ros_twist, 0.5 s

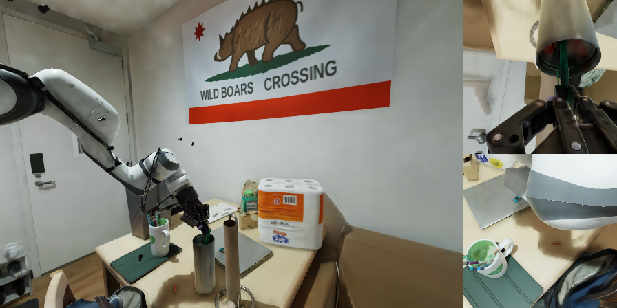R 626 -134 230, 9 -64 -76, 99 17 -2, 13. Camera 224 -624 575, 74 66 -11, 67 -75 -2

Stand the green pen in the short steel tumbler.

twist: {linear: {x: 0.000, y: 0.004, z: -0.045}, angular: {x: 0.00, y: 0.00, z: 0.00}}
gripper: {position: 0.000}
